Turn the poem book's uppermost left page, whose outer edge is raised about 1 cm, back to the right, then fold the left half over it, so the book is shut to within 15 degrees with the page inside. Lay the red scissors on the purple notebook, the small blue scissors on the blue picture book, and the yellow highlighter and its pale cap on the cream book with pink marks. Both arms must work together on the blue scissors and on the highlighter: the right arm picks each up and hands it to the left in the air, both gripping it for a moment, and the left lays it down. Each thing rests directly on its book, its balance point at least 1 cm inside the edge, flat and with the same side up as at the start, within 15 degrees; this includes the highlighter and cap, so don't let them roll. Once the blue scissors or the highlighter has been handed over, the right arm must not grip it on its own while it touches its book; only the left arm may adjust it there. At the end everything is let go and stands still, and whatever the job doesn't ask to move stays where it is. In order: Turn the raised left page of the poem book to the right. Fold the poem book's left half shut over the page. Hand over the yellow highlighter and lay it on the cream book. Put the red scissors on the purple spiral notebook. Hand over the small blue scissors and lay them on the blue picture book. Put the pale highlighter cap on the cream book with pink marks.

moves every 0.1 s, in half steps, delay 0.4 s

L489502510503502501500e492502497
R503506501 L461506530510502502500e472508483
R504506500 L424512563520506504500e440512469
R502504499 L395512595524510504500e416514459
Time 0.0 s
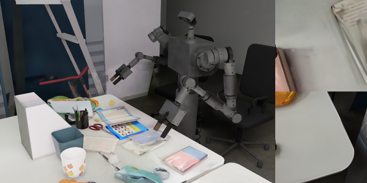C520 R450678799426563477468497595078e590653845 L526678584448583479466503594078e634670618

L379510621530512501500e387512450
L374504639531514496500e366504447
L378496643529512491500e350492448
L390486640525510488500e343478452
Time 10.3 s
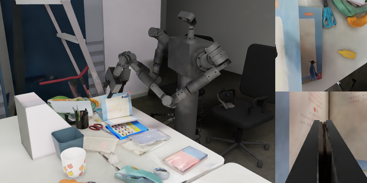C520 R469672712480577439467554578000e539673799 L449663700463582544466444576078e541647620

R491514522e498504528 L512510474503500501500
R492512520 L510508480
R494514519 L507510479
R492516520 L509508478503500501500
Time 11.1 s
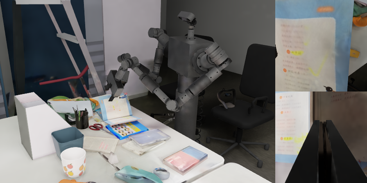C520 R466677719481577439468554578000e541674806 L452666693462580547467441574078e547652616

R494522519 L511510477503500501500
R493522517 L510510475
R493522517 L510510475503500501500
R494522516 L509508478
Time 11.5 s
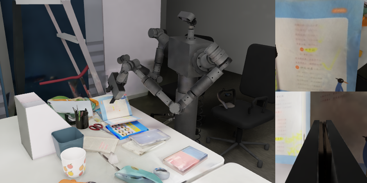C520 R465681723480577439468554578000e542674809 L454668688461579548467440573078e551654613

R496524515 L511510477501500502500
R495524513 L510510475
R495526513 L510510475503500501500
R495524513 L509508478
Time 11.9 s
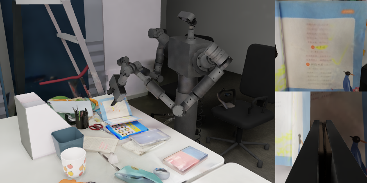C520 R463685726480577439468554578000e545674813 L456669684461578550468438572078e555657610

R497524512 L509508478503500501500
R496524511 L509508478
R496526511 L510510475503500501500
R498528510 L511510477
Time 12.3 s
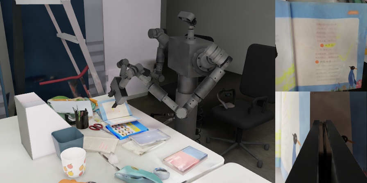C520 R462690729480577439468554578000e547674815 L458671679460577551469437571078e559659607

R497528508 L513510476503500501500
R497526508 L511508477
R494516516 L510510475
R492506524 L510508475503500501500
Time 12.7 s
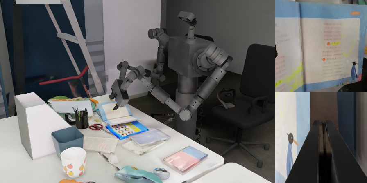C520 R462695731480577439468554578000e549674817 L460673674460575552469435570078e564661604

R489502528 L510508475
R491502522 L509510478503498501500
R494500512 L509508478
R496500502 L509508478
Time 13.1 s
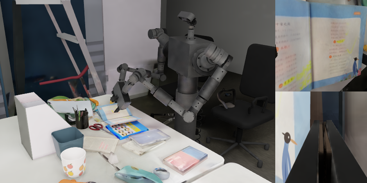C520 R461700734481577439468554578000e551674819 L462675669459574553470434569078e568662602

R500500487 L511508477503500501500
R502498477 L511510477
R505498473 L510512475503500501500
R506498471 L510510475
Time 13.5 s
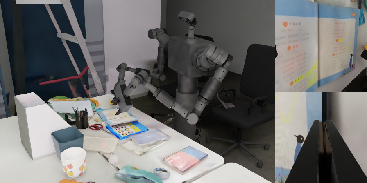C520 R459700737480577439468554578000e550674821 L464676665459573554470433568078e572664600

R506498471 L512508474
R504498476 L510508480503500501500
R504498476 L507510483
R505498473 L508512480
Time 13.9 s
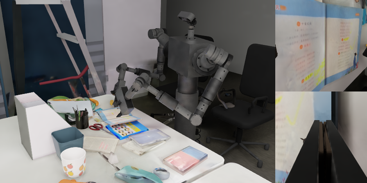C520 R459700733480577439468553578000e549674819 L466678660458572555470431566078e577665598

R505496473 L507514483501500502500
R503498474 L506518488
R504500476 L505522491
R504502480 L504524494
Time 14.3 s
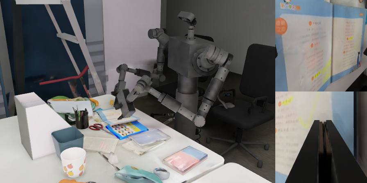C520 R460699728480577439468553578000e549674816 L468680656458571556471430566078e581665596

R503506488 L504526494
R503508492 L503526496
R502510495 L503526496
R501512497 L505526496
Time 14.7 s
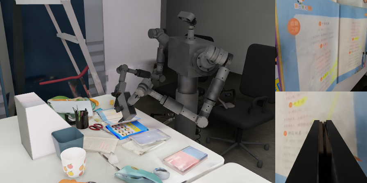C520 R461699723480577439468553578000e548674813 L469684653457570557471430565078e584666596

R501512497 L502522499
R503510496 L498520505
R501508497 L494512514
R501508497 L491508522
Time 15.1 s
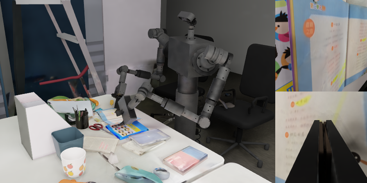C520 R461701721480577439468554578000e549674813 L470689652457570557471430565078e587667596

R502508499 L488506526
R500506500 L492504520
L494502516
L493500517
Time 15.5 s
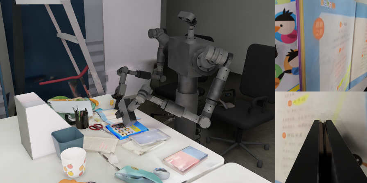C520 R461702720480576439468554578000e549674813 L469693654457570557471430565078e587668598

L492492515
L494484512
L496476511
L496474511499500498500
